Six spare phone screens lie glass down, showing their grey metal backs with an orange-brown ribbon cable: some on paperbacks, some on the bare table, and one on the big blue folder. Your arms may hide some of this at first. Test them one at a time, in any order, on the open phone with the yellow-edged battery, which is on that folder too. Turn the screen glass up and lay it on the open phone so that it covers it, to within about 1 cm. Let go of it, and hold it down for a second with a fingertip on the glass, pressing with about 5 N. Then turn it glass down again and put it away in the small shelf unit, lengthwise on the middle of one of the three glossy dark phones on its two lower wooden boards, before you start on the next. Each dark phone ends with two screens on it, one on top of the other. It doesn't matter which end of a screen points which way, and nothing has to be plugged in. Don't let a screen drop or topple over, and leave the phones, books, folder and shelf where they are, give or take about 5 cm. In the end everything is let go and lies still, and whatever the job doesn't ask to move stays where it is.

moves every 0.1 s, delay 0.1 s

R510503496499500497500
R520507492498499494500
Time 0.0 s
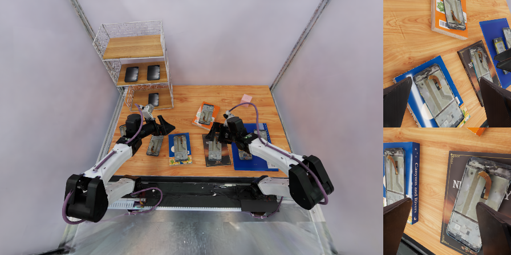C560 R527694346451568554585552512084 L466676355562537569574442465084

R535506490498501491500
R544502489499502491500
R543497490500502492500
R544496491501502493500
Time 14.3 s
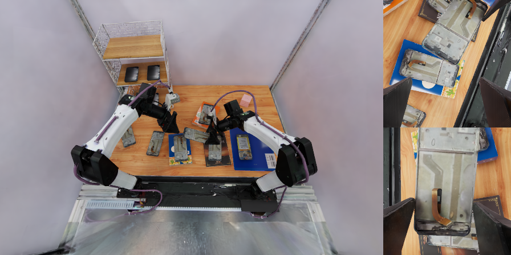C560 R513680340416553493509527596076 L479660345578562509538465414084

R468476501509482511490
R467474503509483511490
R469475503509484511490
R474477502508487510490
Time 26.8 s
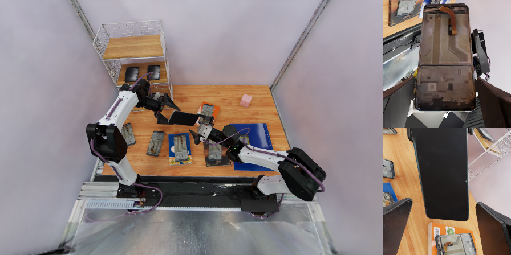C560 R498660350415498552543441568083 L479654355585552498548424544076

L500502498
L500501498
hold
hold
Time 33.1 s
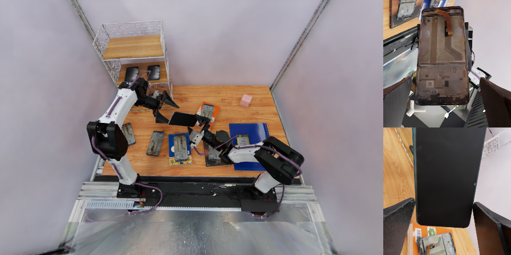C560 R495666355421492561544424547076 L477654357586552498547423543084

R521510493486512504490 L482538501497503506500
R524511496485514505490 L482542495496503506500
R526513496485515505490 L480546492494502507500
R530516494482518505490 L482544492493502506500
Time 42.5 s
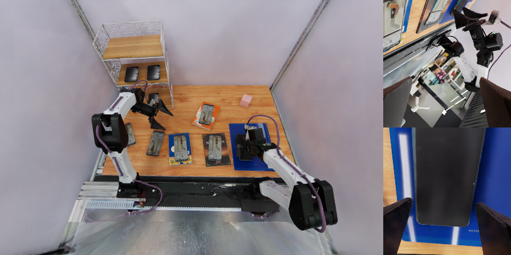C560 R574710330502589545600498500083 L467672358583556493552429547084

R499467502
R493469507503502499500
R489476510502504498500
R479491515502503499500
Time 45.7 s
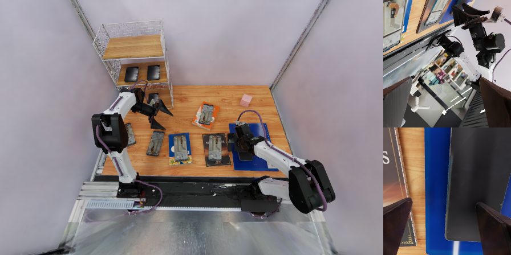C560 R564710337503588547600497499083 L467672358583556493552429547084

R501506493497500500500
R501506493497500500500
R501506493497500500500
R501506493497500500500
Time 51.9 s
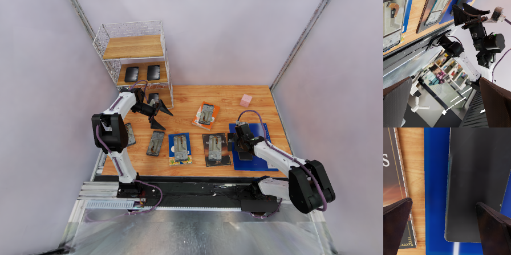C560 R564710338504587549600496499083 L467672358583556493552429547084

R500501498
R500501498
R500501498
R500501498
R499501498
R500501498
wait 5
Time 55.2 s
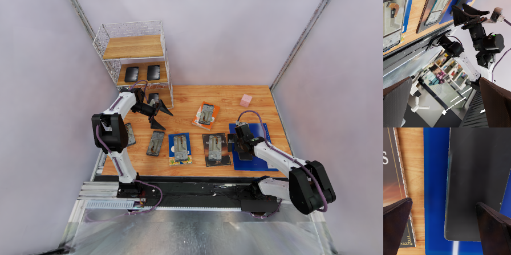C560 R564710337504587548600496499083 L467672358583556493552429547084

hold
hold
hold
hold
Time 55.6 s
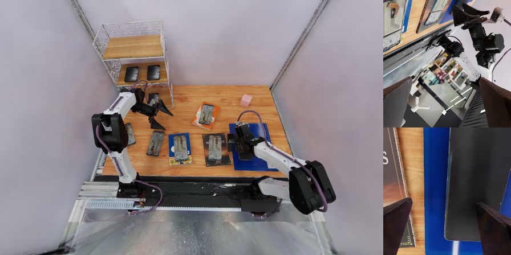C560 R564710337504587548600496499083 L467672358583556493552429547084

hold
R499494507502500500500
R498487515506500500500
R498481518508500500500
R498477520509500500500
R498468518508499499500
R500460515507499499500
R503455510506496495500
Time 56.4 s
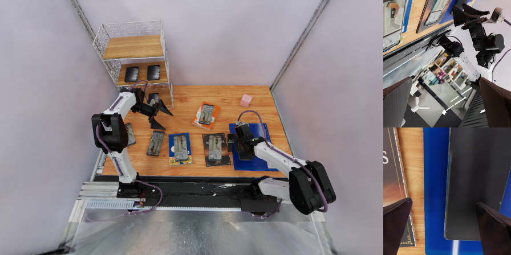C560 R564709337504587548600496499083 L467672358583556493552429547084

R507455504505494491500
R511469494502490488500
R513480488500489486500
R512486488499488486500
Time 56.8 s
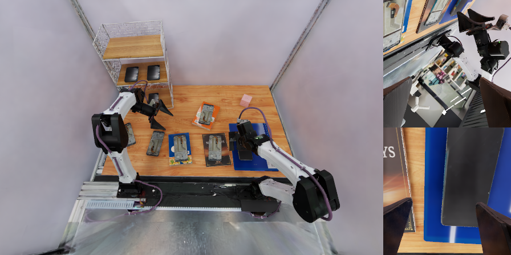C560 R565702337505587549600494502083 L467672358583556493552429547084

R511489492500490487500
R513493498502493490500
R514495502504495492500
R514496505505496494500
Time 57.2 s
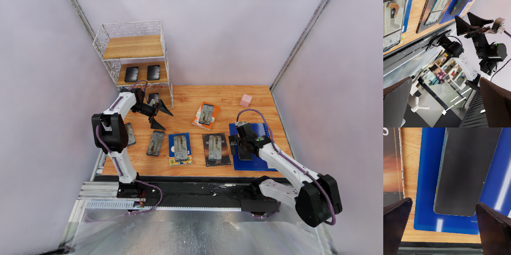C560 R567702331507589546598486512083 L467672358583556493552429547084

R512495509506497496500
R510494511506498496500
R508493511506499497500
R506493510505499498500
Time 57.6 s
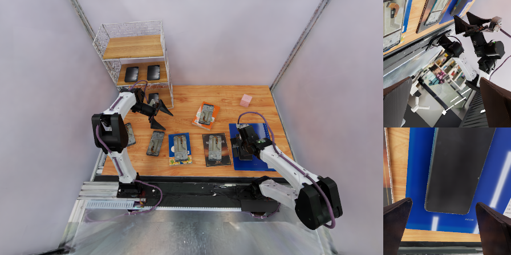C560 R570704330509589544598483513083 L467672358583556493552429547084

R505492511506499498500
R503491511506499498500
R501490512506498499500
R501489513507498499500
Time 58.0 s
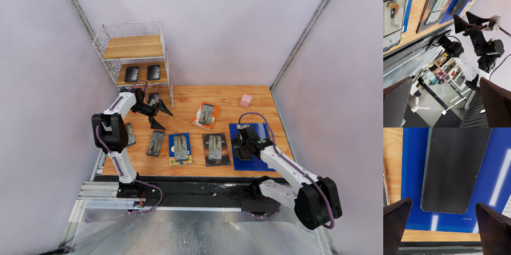C560 R572705329510590543598483513083 L467672358583556493552429547084

R500489513507498499500
R500489512507498499500
R500490511506498499500
R501492509504499499500
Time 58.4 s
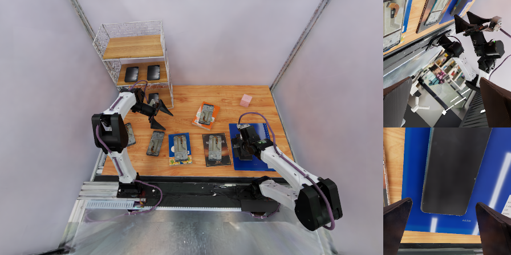C560 R571704330509588546598483514083 L467672358583556493552429547084

R501494507503500498500
R501495505
R501496504
R501496504
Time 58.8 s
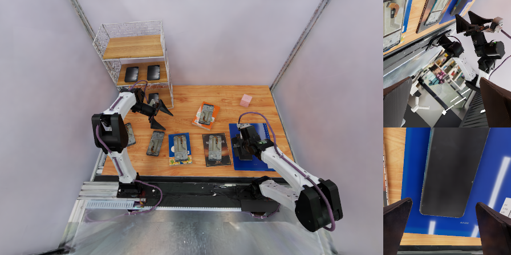C560 R572703331510587548597481514083 L467672358583556493552429547084

R500496503
R499497503
R499498502
hold
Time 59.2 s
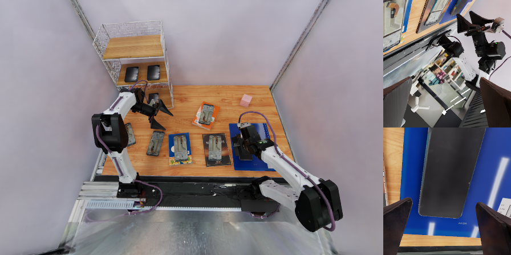C560 R572702332511587549597480513083 L467672358583556493552429547084

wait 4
R498503502
R497505504501500501500
R497512504
R497516503
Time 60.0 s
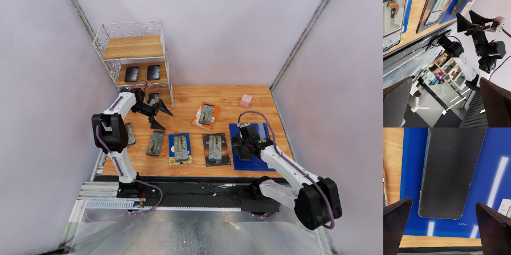C560 R572703333511587549597480513083 L467672358583556493552429547084

R499520499500499501500
R502524493
R505521491496499500500
R506517491496499500500
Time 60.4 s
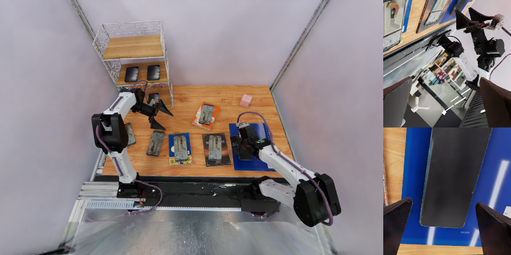C560 R571705335510586551597481513083 L467672358583556493552429547084

R506514491497501502500
R505514490497502505500
R504516487497505510500
R502515487497508513500
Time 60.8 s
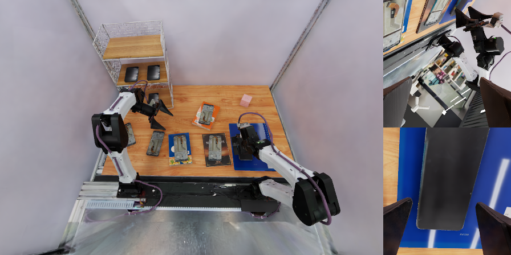C560 R573707335511586550598481511083 L467672358583556493552429547084

R502513487498509514500
R501512487498509513500
R499512488498506510500
R498511488498503508500
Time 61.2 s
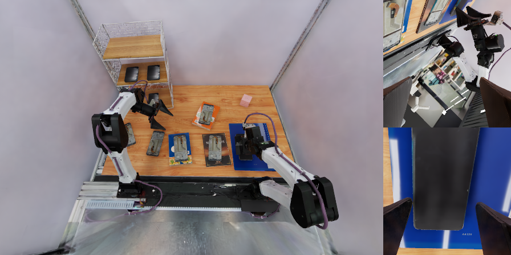C560 R575708334508587549599490501083 L467672358583556493552429547084

R496510490498501506500
R496509490498500505500
R497509491498500504500
R497509491498500504500
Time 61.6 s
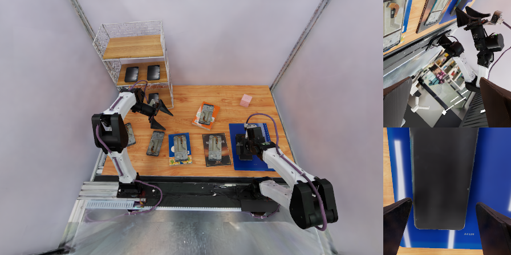C560 R575709333506587549600493500083 L467672358583556493552429547084

R498508492498500503500
R498505495
R499502498
hold
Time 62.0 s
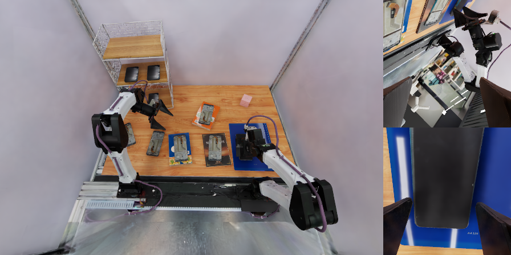C560 R575711331504588547600496500083 L467672358583556493552429547084

hold
hold
hold
R500500500500500499478
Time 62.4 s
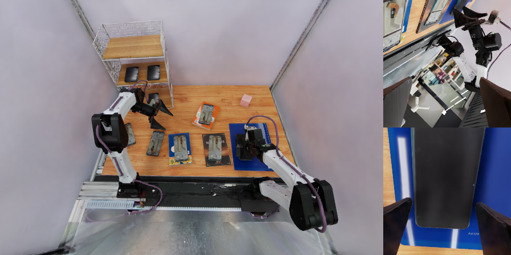C560 R574711331503588547600497500083 L467672358583556493552429547084

R500500500500500499478
R501500500500500499483
R501500500500501499486
R501500500500501499486
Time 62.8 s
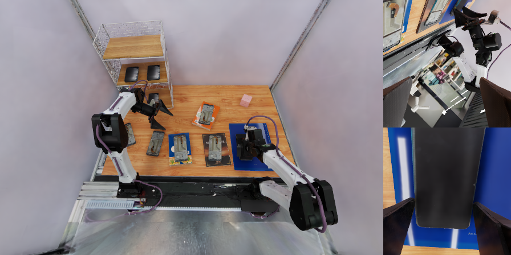C560 R574711331503588547600497500075 L467672358583556493552429547084

R501500500500501499486
hold
hold
hold
hold
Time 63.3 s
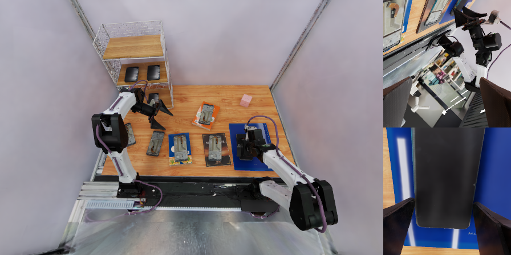C560 R575711331504588547600497499075 L467672358583556493552429547084

hold
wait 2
R501492498499499500490 L498501501498497500500
R501484497498499500490 L497502502496493499500
R501470497 L492506499491489499500
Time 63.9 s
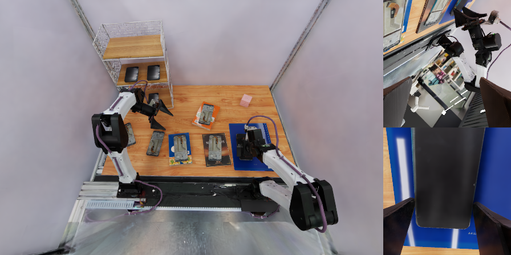C560 R575711331504588547600496499076 L467672358583556493552429548084

R501457499 L487509496487485498500
R497447507504498499490 L486507493486484498500
R493446511507497497490 L487505491487485498500
R483461510511493495490 L499498491492491499500
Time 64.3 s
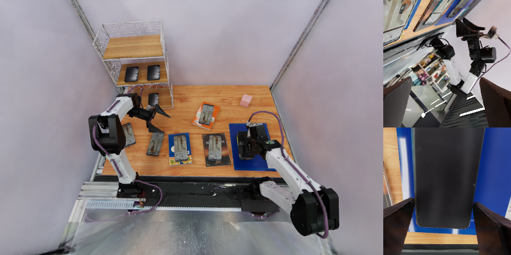C560 R574701331504588548600495499076 L462676356583556496545437564084

R475474511515490495490 L509491492496496499500
R468481513519488495490 L518486494501502500500
R465481518522488496490 L524484494503505500500
R463481521524488496490 L522486494504506500500
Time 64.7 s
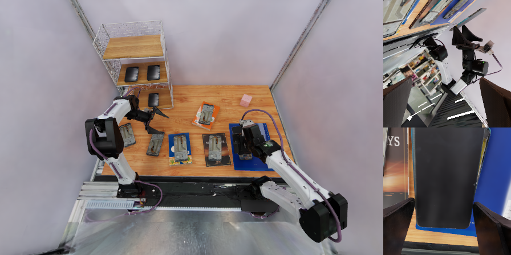C560 R565693333501581559599489513076 L463674354583556498541441569084

R461478524526488497490 L517488498504505500500
R474480522521493499490 L508490502504503500500
R472478521522493499490 L505492503504501500500
R469476521523491499490 L504495501503501500500
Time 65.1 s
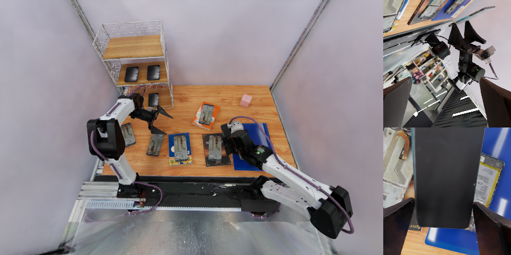C560 R554691336494570571595483525076 L467672353583556496544440566084

R473480517519491498490 L504496500
R467479516520489498490 L504496500
R466477518521489498490 L503496500
R472481515518491498490 L503496500
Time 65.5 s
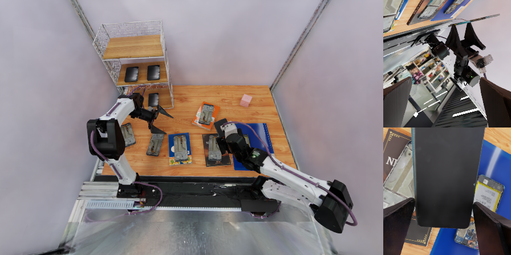C560 R545688339486558580591476533076 L468672353583556496544440566084

R466479514519488498490 L502497501
R464476515522488499490 L501498501
R470478513518490499490
R465477512520488499490
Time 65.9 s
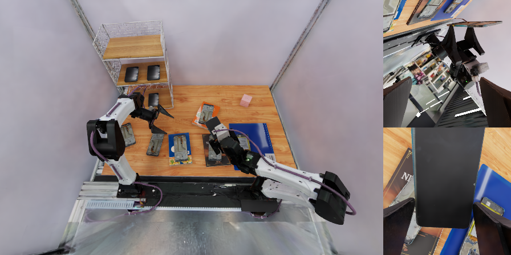C560 R537686340479549585586469540076 L468671353583556496545439565084

R463472513522488500490
R455472511525485499490
R451472509526483499490
R451468510527483500490
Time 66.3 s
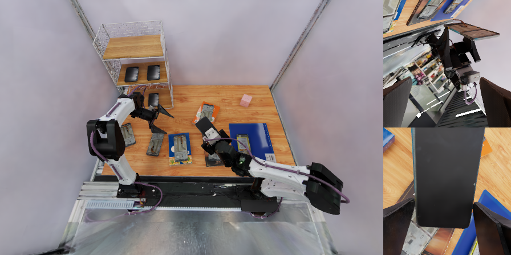C560 R526684341468537587578458547076 L468671353583556496545438564084

R451465510528482501490
R450464508528481501490
R448465506527480501490
R449466503526480501490
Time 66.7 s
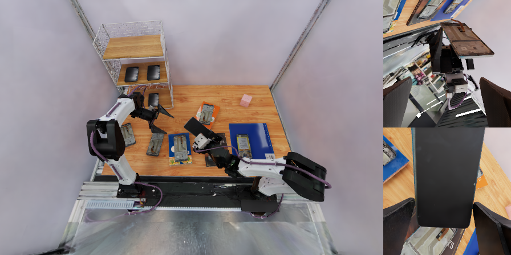C560 R512682343454522586565442549076 L468671353583556496545438564084

R453466502524481501490
R457464501522482503490
R466462501517486506490
R468463502515488507490
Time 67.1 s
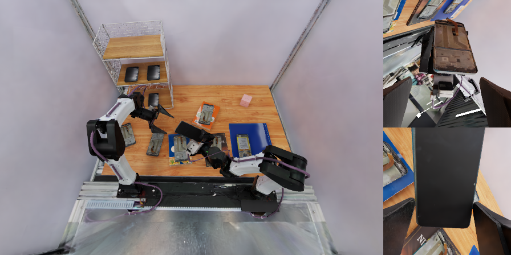C560 R503683343443513581553431549076 L468671353583556496545438564084

R470466503513490507490
R471471504512491506490
R473476503510492505490
R476475503510492505490
